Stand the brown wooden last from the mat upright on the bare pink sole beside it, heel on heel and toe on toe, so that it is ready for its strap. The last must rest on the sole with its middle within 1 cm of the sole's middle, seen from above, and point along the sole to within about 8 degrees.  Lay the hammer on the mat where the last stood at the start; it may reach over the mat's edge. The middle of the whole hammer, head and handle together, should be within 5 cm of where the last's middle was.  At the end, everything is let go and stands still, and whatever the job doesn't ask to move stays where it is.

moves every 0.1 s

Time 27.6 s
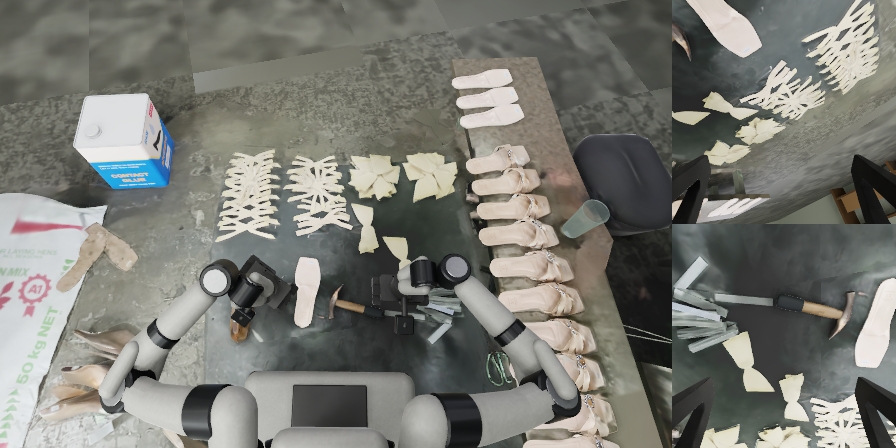C565 R543761316499600499400499503089e601703254 L464747329502585553421469552089e401718262

L499503500499499500500e500500500
R500502499 L498510502496497498500e500499500
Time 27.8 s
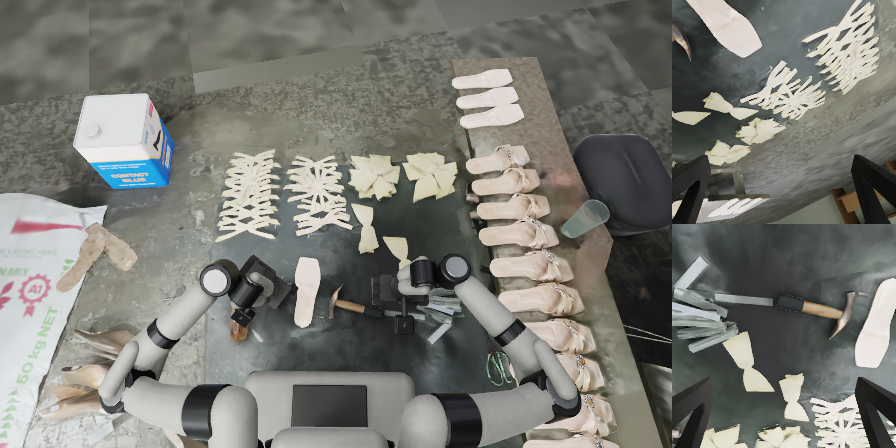C565 R543761316499600499400499503089e601703254 L465748329502585552421470553089e401718262

R500502499 L496522503491495497500e500498500
L490532505487492496500e500496500
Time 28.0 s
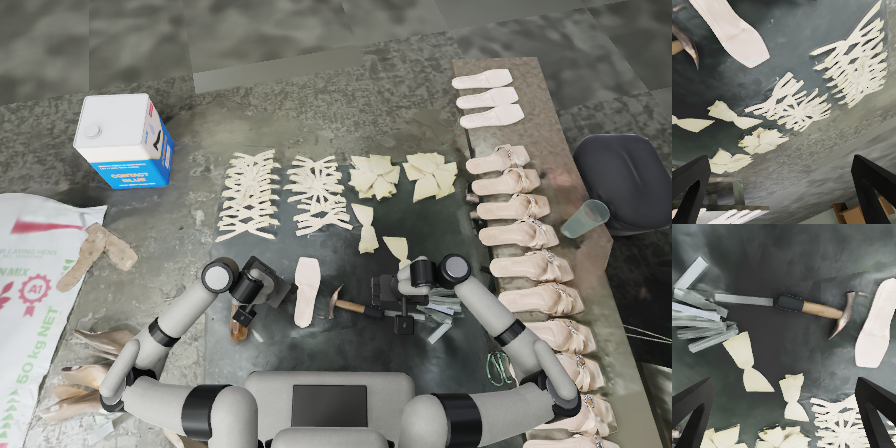C565 R543761316499600499400499503089e601703254 L464753329502589545418476552089e401718262

R501502499 L486539504486490495500e499495499
L482545503485488494500e499495498
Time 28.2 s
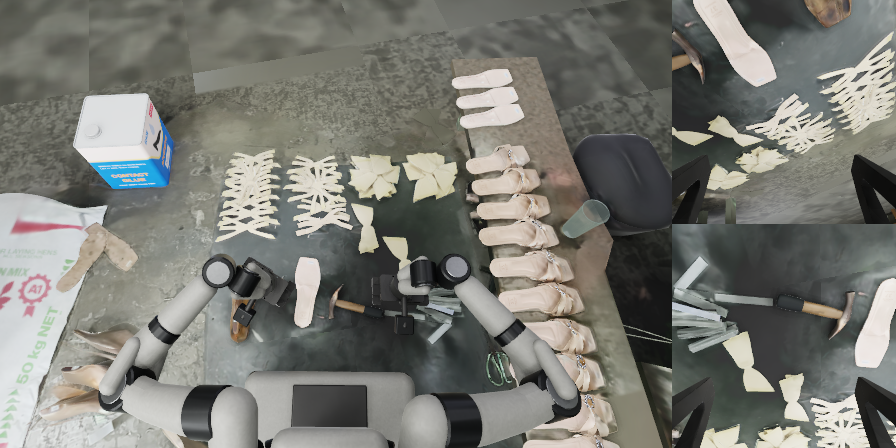C565 R543761316499600499400499503089e601703254 L462760330502592538415482549089e401717262

L478551501484487495500e500495499
L472555499485486496500e500494499
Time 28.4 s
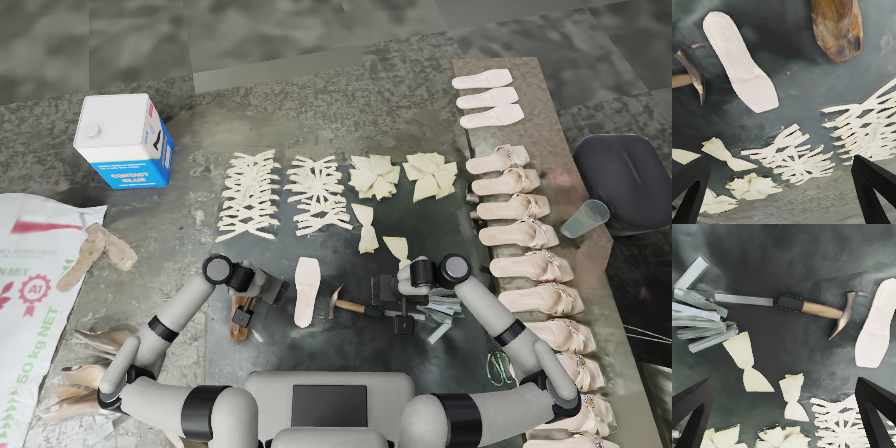C565 R543761316499600499400499503089e601703254 L456774329503597524409492541089e401716262

L468554496487486497500e499493498
L463553492488487498500e499493498
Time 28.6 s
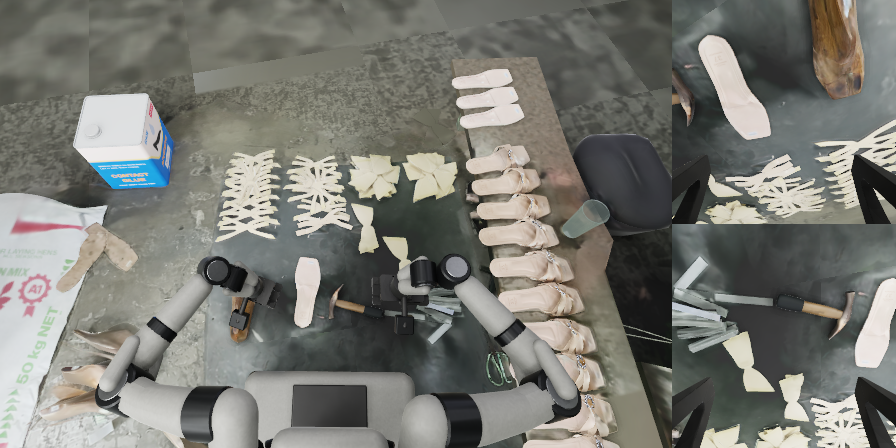C565 R543761316499600499400499503089e601703254 L452783328503599516406497535089e401715262

L460549489490488499500e500493498
L459543487492489500500e499494497
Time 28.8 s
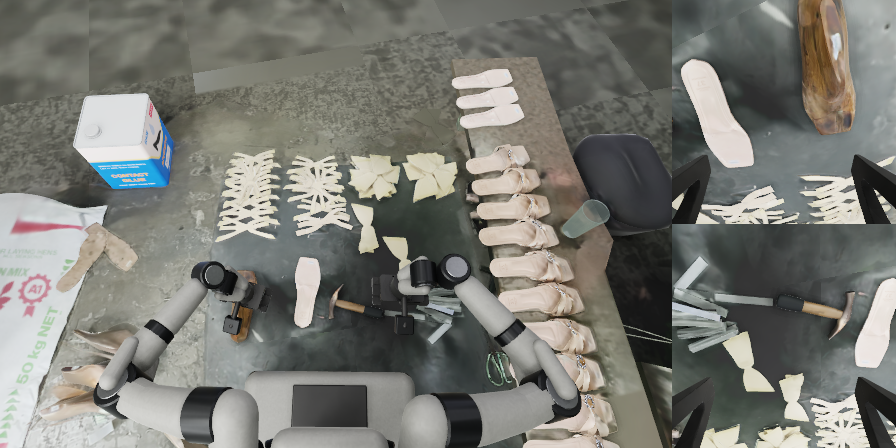C565 R543761316499600499400499503089e601703254 L441796325502600507403500526089e401713261

L461536486494492501500e499494498
L465529486495494501500e500495498
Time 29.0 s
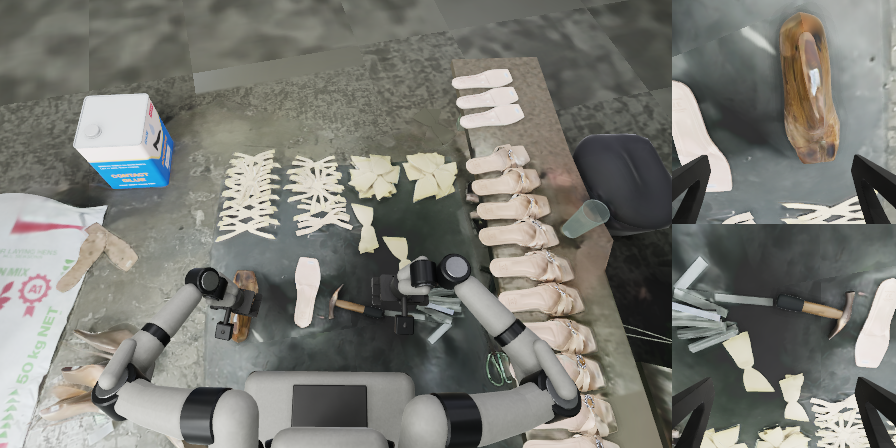C565 R543761316499600499400499503089e601703254 L435802322501600503402500522089e401713260

L473520489497495501500e500496499
L483509496499497501500e500497499
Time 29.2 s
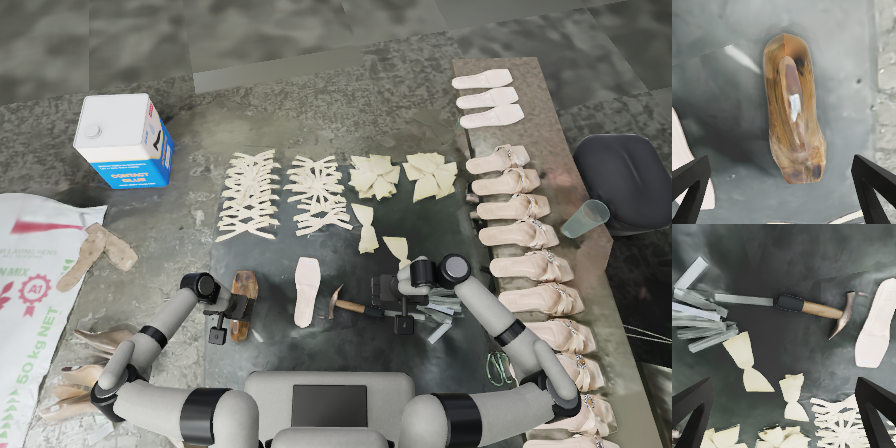C565 R543761316499600499400499503089e601703254 L429808319500600499402500518089e401712260

L494502500e500499500
L499499503
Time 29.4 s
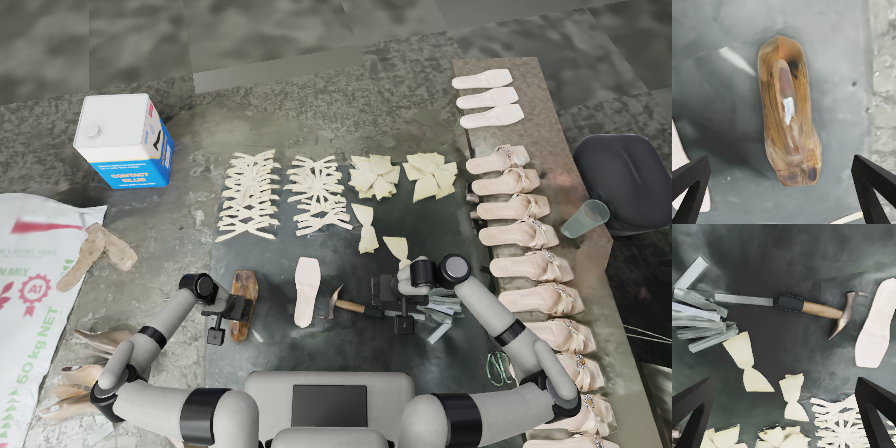C565 R543761316499600499400499503089e601703254 L428808319500600499402500518089e401712260

hold
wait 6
L500513508
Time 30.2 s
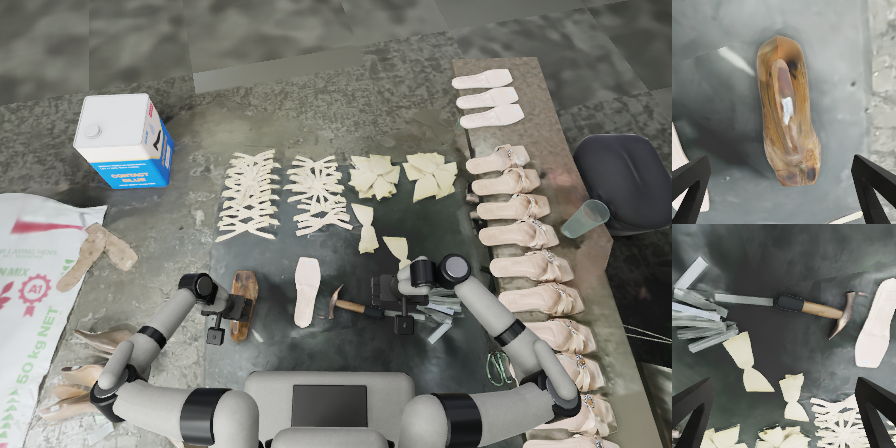C565 R543761316499600499400499503089e601703254 L427808320499600500402499517089e401713261

L500526517500498500500
L504542517499497499500
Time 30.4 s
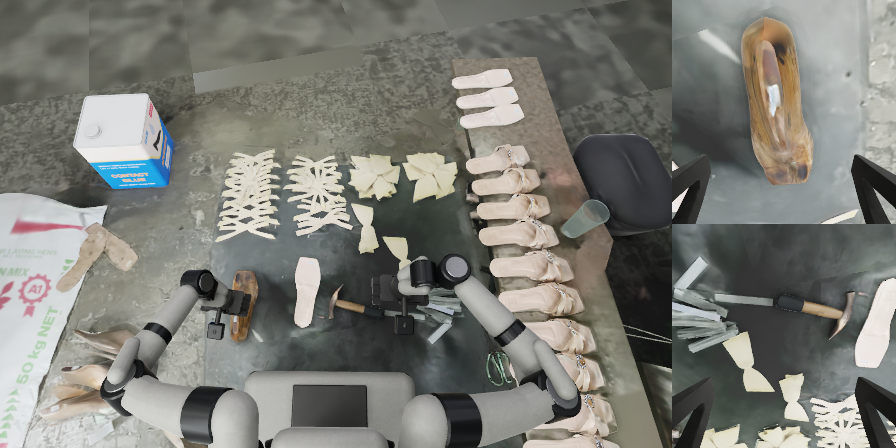C565 R543761316499600499400499503089e601703254 L425812324498600501401498516089e403716263

L508552513498498498500
L509550504
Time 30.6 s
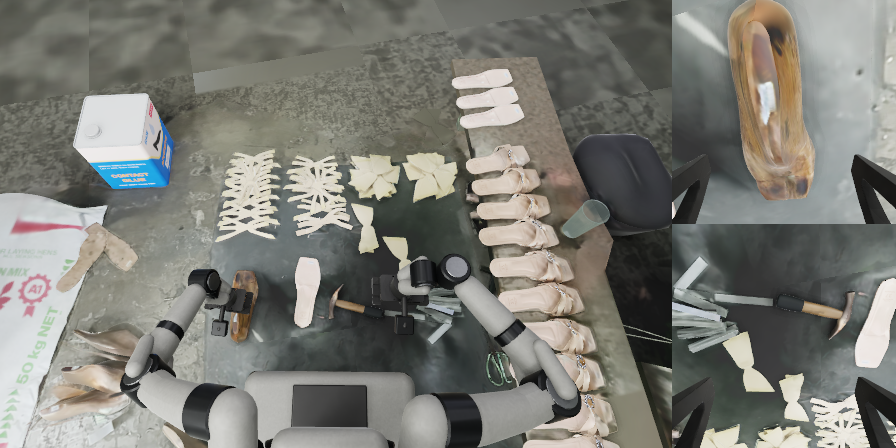C565 R543761316499600499400499503089e601703254 L425822328498600501401498514089e408724266

L510543498
L508532499
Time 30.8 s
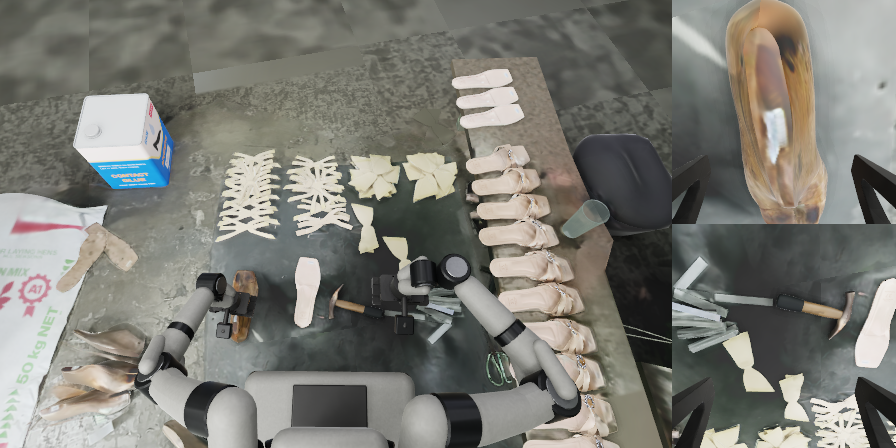C565 R543761316499600499400499503089e601703254 L426832327499600499401499514089e412731268

L504525501
L505516501
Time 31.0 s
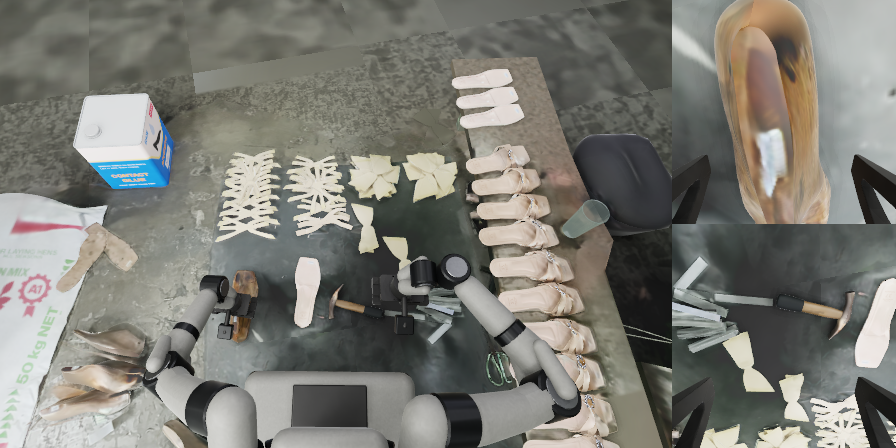C565 R543761316499600499400499503089e601703254 L426836327499600499401499514089e415733269

L505511500
L503508500
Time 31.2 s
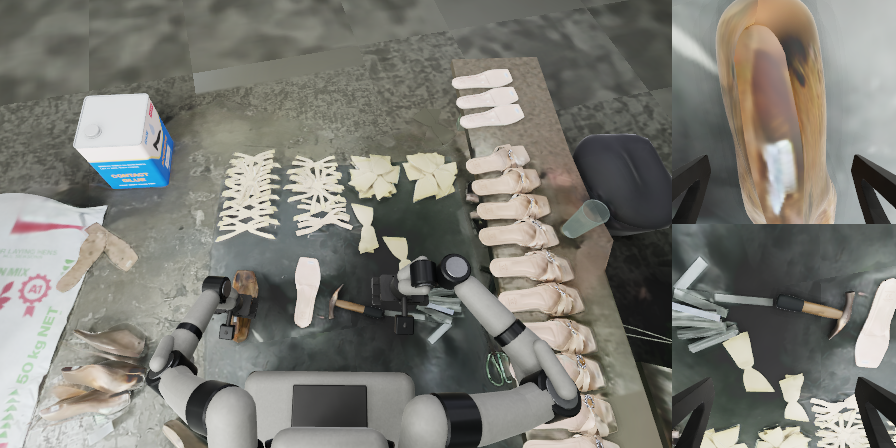C565 R543761316499600499400499503089e601703254 L427838327499600499401499514089e416735269

L501507500
L502507499
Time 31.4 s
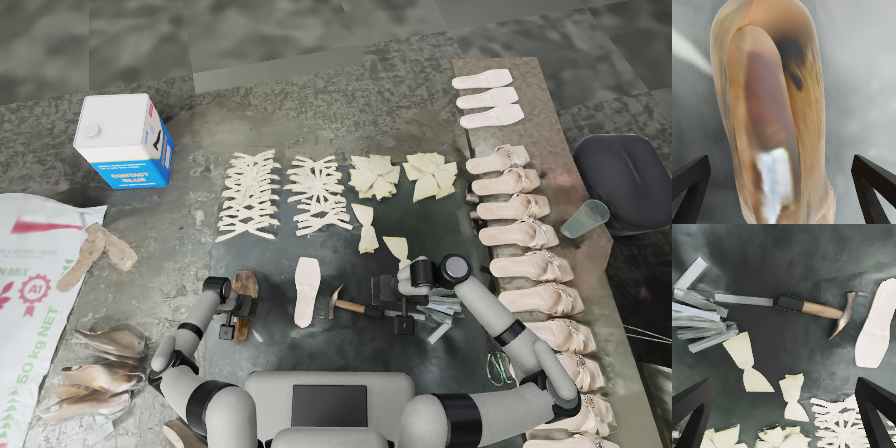C565 R543761316499600499400499503089e601703254 L427839327499600499401499514089e416735270

L503507500
L503508500
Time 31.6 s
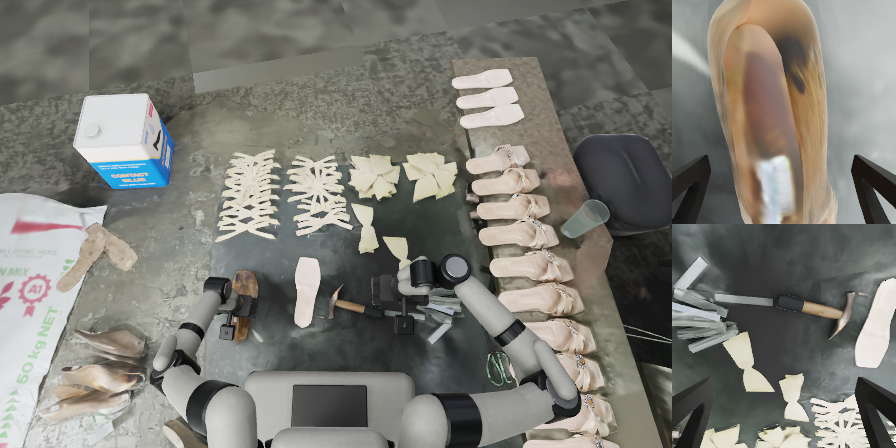C565 R543761316499600499400499503089e601703254 L427840328499600499401499514089e417736270

L502508499
L503505499e502497503
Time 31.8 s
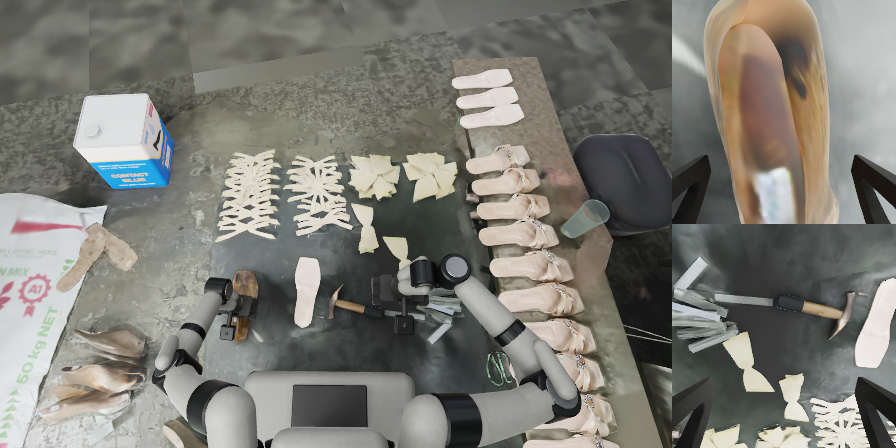C565 R543761316499600499400499503089e601703254 L427841327499600499401499514089e418736270

L503502499e501496503
L502500501
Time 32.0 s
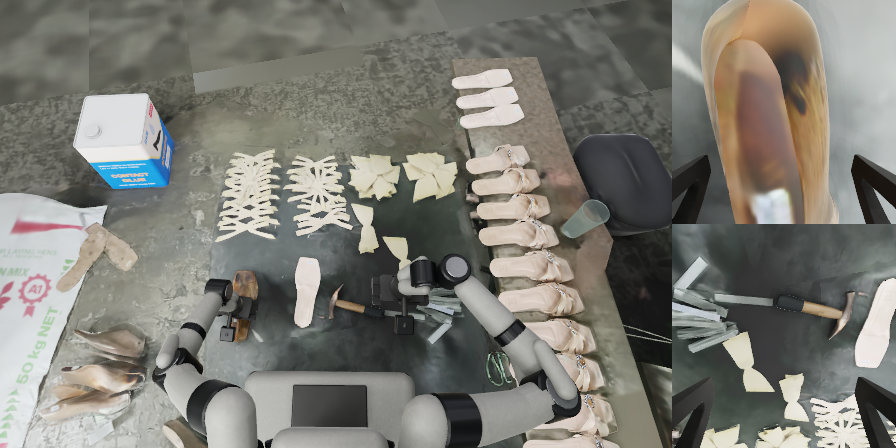C565 R543761316499600499400499503089e601703254 L426841327499600499401499514089e418736271

L502499503
L503500502
